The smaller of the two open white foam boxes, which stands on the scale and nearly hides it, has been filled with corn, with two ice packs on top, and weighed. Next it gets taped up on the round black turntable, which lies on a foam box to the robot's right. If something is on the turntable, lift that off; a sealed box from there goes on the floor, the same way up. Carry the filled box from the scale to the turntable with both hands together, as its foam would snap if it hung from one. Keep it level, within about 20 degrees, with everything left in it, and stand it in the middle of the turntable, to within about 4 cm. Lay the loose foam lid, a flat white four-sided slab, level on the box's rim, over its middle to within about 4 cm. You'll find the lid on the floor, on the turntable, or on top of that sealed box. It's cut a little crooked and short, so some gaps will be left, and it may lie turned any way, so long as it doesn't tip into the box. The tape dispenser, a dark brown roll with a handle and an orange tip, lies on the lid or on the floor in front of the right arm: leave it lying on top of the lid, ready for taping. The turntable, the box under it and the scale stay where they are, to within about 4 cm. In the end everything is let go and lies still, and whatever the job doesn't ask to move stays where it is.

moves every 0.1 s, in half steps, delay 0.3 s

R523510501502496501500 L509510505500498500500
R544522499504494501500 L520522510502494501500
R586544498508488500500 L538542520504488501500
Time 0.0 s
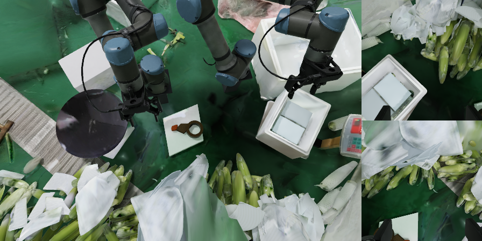C574 R458699305510588454402500480087 L611703333507589456402498480088

R612558496512486501500 L549552525504484501500
R637568497514482502488 L560564530506482502488
R643572497514480502488 L561566533506480502488
R645574497514480502488 L563568533506480502489
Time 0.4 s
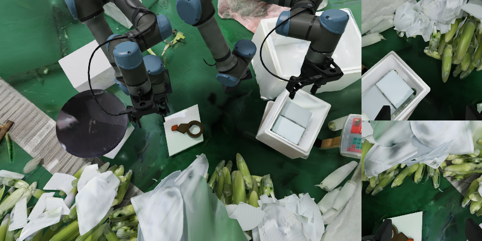C574 R468703305512590457403501475087 L615708335508590457403498476088

R645574497514480502500 L563570533506480502500
R645572497513480504500 L564568531506482502500
R645574497512480503500 L563570533506480502500
R645572497512480503500 L563568533505480504500
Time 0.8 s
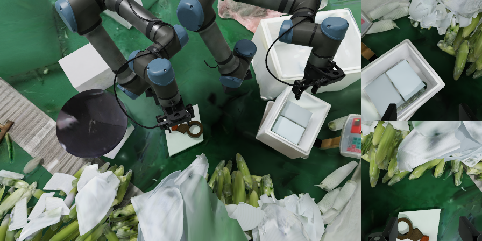C574 R494716304515593467407502464075 L626719341513591461407498464076

R645570497512480501500 L563570533505480504500
R647570498513480504500 L561570533505482504500
R646572500513480504500 L561570533506480502500
R646570500513480506500 L561568533505480504500
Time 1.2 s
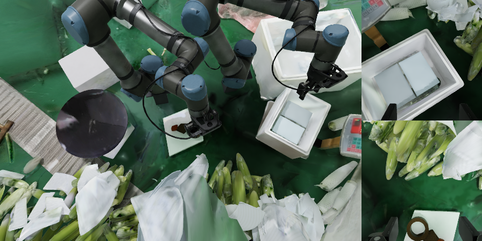C574 R520729304517596476412504453075 L637732346516593466412498453076

R644570499511480505500 L561568533505480504500
R646570500511480505500 L561568533505480504500
R646572500511480505500 L561570533505480504500
R646570501511480505500 L561568533505480504500
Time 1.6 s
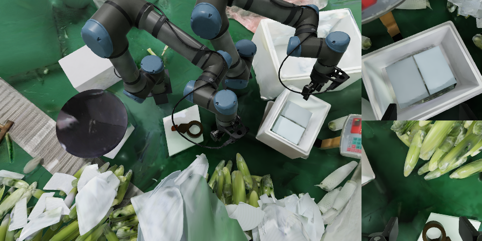C574 R546742304517598486418506442075 L649744352518594471418498443076

R646572501510480507500 L561568535505480504500
R645572503510480507500 L559566534505480504500
R644572505510480507500 L559566534505480506500
R644570507508480507500 L557566532505482506500
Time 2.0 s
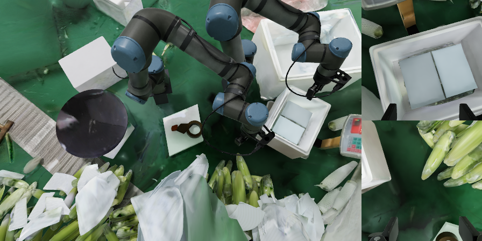C574 R572754304515599494426507433075 L660756358519595477426498433076

R643570509508480509500 L557566534505482506500
R645570512507480511500 L555564533503482503500
R644572515507480511500 L552562534503480503500
R639570518505482510500 L549558531503482503500
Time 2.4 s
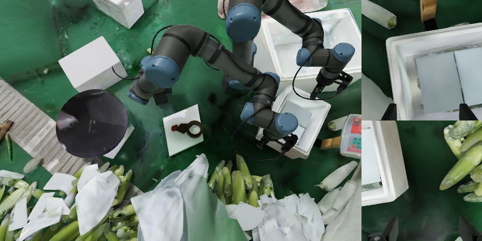C574 R598767304510599502434508425075 L670768364518597482434498425076

R632568520503482509500 L547556531503482505500
R594562515502488507500 L536554521501488502500
R557558511501492504500 L523552515501492502500
R520538504 L507534506
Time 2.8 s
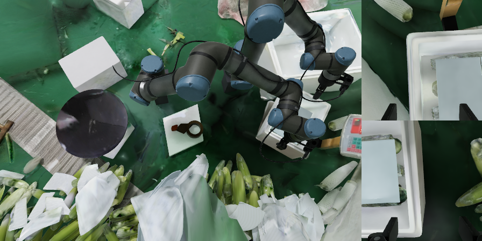C574 R624779307504600506443507418075 L680779370518597486443499418076

R512518503 L503514503
R502504501
R500504500
hold
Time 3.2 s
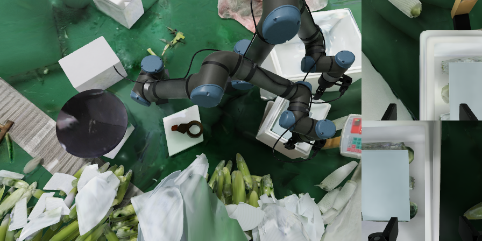C574 R634787309501600507447506416075 L683787372517598488447499415076

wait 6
R498522499 L498524499
R498546499498500499500 L498546501
R496568499496500501500 L496566501
R496572499 L496568501
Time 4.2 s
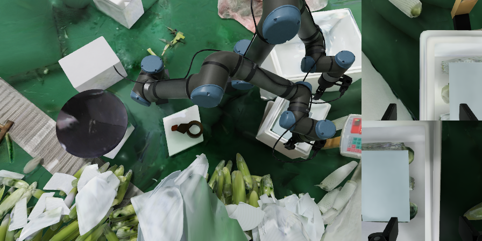C574 R634788309501600507447506415075 L683787372517598488447499415076

R496570499495500503500 L496568501
R496566499 L496564501
R496540501496500501460 L498538501501500498460
R498518501498500499460 L500518500501500498460
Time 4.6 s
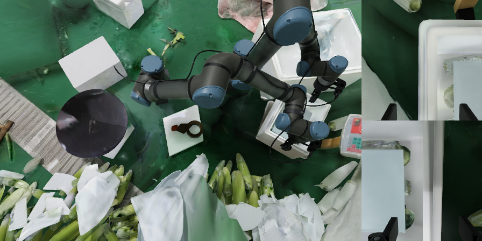C574 R634797308501600505447505415075 L683797372517598488447499415076

R498502501500500500460 L500500500501500498460
R502494499500500500460 L500500500500500500460
R500494500500500500460 L500498500500500500460
R499496498500500500465 L500498500500500500467
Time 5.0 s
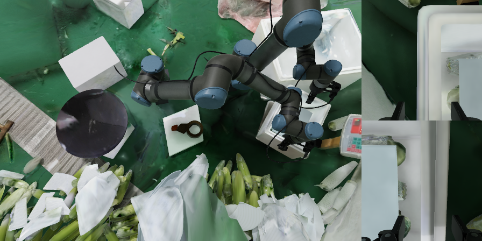C574 R633806308500600503447502415053 L683805372518598488447499415051

R501498504501500498473 L499500498500500500476
R500496506502500501475 L501500498500500500476
R500496506502500501475 L501500498500500500476
R500496506502500501475
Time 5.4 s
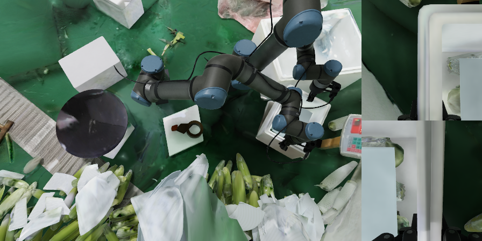C574 R633805307500600502447502415024 L683805372518598488447499415024

R503498503
R503498503
R503496503
R503496503
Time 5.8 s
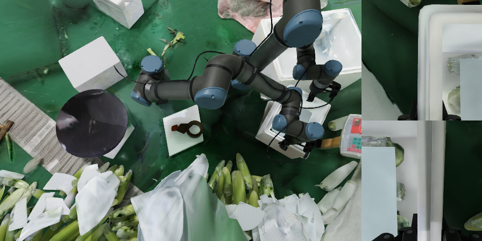C574 R633805308499600503447502415024 L683805372518598488447500415024

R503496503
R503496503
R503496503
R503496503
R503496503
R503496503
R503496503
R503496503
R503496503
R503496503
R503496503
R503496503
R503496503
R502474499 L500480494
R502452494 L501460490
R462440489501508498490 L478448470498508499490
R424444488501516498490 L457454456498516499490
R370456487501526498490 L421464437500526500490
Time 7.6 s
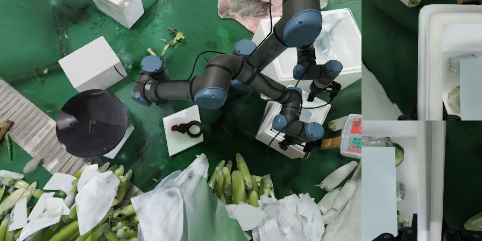C574 R632804307499600503447502415024 L682803372518598489447500415024

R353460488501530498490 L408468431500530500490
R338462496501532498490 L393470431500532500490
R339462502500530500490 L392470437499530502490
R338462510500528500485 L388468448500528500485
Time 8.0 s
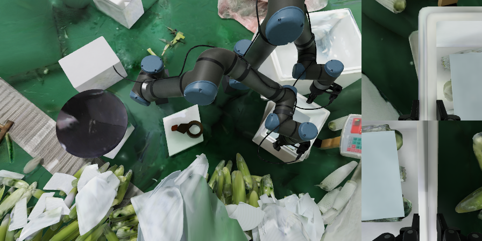C574 R617796305500600503439502421023 L674795364517598487439500421023

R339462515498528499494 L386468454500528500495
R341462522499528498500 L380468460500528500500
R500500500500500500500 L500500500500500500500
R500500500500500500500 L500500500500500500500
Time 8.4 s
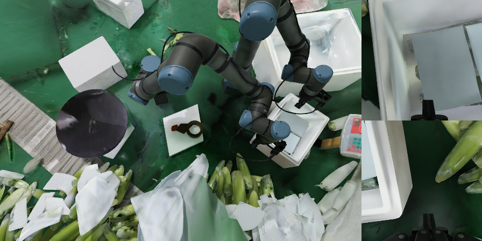C574 R588790306500600503425502434000 L654789353514598484425499434000

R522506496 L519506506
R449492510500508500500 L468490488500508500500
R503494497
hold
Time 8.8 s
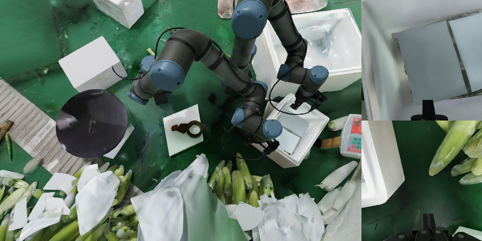C574 R580789307500600503422502438000 L648788351513598483422499437000

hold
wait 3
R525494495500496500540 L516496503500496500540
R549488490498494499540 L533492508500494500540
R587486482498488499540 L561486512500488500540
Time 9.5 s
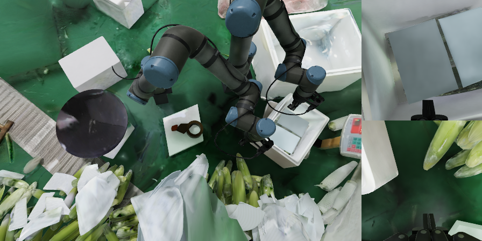C574 R577788307501600503421502439000 L646787350513598483421499439000

R606488479498486499540 L576484516500484500540
R626494475498482499540 L589488518500482500540
R629500474498482501539 L590496520500482500537
R627516473498482501527 L588512520499482502525
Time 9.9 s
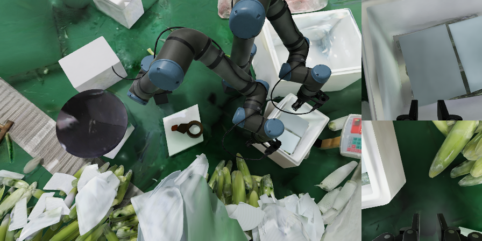C574 R585786306501600502423502436024 L651786351513598483423499436027

R624524474498482499515 L589520518500482500512
R600530480498486499500 L573522515500484500500
R579524486498488499500 L557518511500488500500
R540516493498494501500 L529510507500494500500
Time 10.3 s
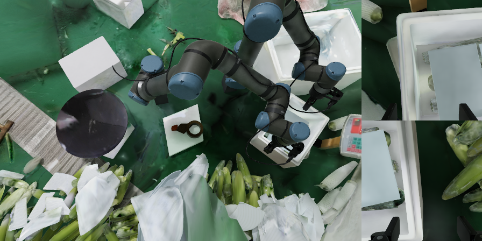C574 R608784300502600500430501428071 L667785355515598484431499428075

R517510499 L513504504
R499506502
R499506504
R499506504
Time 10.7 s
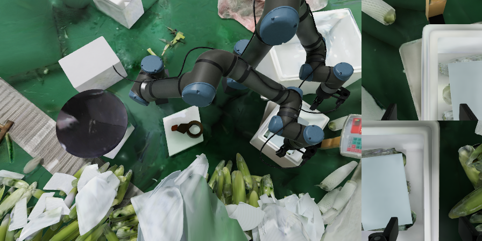C574 R624788297503600499436501423075 L678788357516598485436499423076

R499506502
R499504502
hold
hold
hold
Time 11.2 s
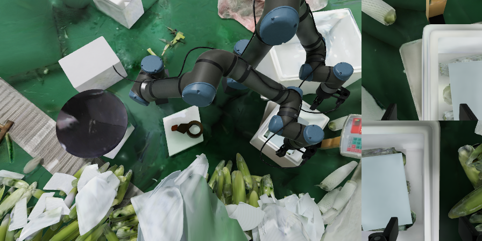C574 R624788297503600499436501423075 L679788357516598486436499423076

hold
R499522498 L499522498
R497544497 L497546497
R497566495 L495568494
R495570494 L495570494
R496570493 L495568494499498502500
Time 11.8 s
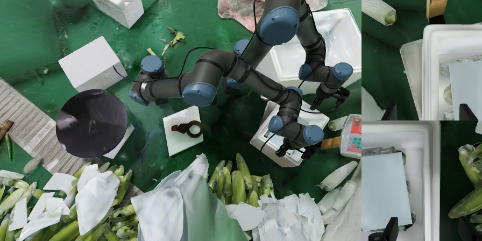C574 R623789297502600499436501423075 L679789357516598485436499423076

R495566494 L495566496
R497542495502498501460 L497542497498498501460
R499518498502498501460 L497520497498500499460
R501500498502500501460 L499502498500500500460
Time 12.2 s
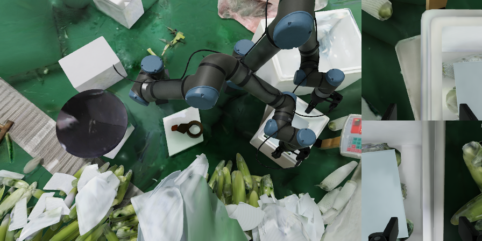C574 R623802297502600499436501423075 L678802356516598486437499422076

R501500498501500498460 L498502499500500500460
R501500498501500498460 L500500500500500500460
R501500498500500500465 L498502499499500502468
R500498500500500500474 L500500500500500500476
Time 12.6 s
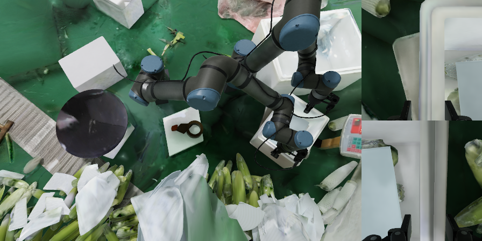C574 R623806296502600500437501423040 L678806356516598485437499422038

R502498501500500500475 L500500500500500500476
R502500501499500498475 L500500500500500500476
R500500500500500500475
L500500500
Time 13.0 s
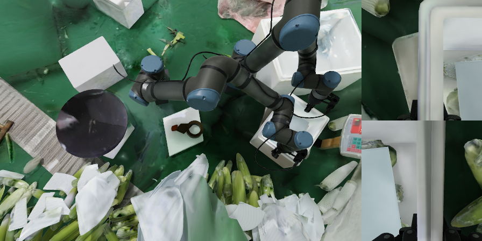C574 R622806296502600500437501423024 L678806356516598485437498422024

hold
hold
hold
hold
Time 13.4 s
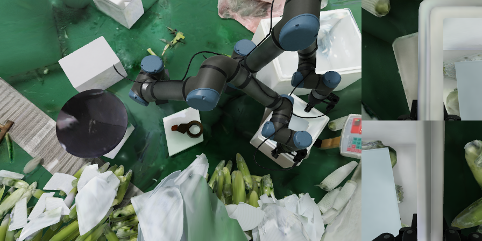C574 R622807296503600499437501423024 L678806356516598485437498422024

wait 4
R502486501 L501488498
R504472501 L501476498
R504462499 L503466497
R504462501 L502466499
R504470499 L503476497
R504480501 L501488498
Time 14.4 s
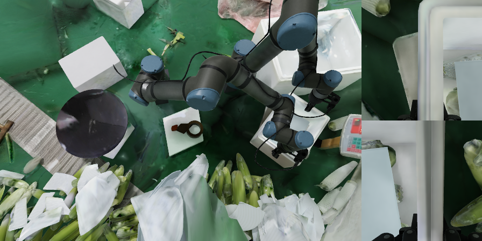C574 R622805296502600500437501423024 L677804356515598485437498422024

R504490501 L501498498
R504490501 L501498498
R504490501
R504490501
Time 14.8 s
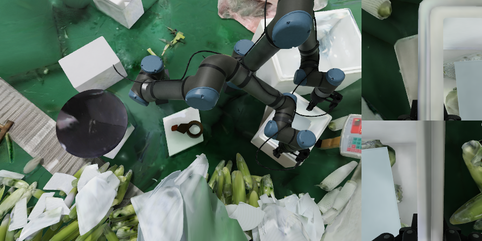C574 R622802296501600500437501423024 L677800356515598485437498422025

R504490501
R504490501
R504490501
R504490501
R504490501
R504490501
R504490501
R477484506499502498490 L482492497501502498490
R453478509499504498490 L461486497501506498490
R407468518501510498490 L426476497500510500490
R385460522501514498490 L405470497500514500490
R359454527500516500490 L387464494498516499490
R359452527498516499490 L385464493498516499490
R356454528499516498490 L384464491500518500490
